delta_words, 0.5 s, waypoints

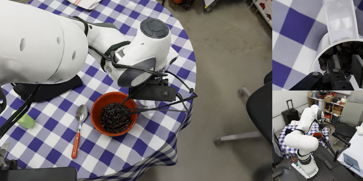R 39 763 365, -1 100 0, -100 -1 7, 20. Camera 822, 0 90 44, 100 0 0

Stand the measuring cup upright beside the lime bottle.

R right 1 up 41 near 1 cw 1 open 15
